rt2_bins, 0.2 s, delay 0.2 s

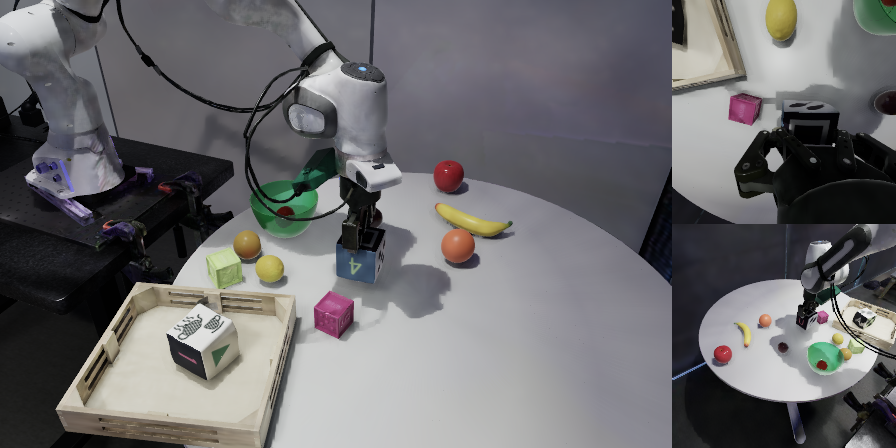R 667 -11 90, 0 -1 -100, -9 100 -1, 68. Camera 954 -795 721, -32 76 -57, 92 39 0

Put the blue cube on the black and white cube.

0 109 92 142 128 128 117 175
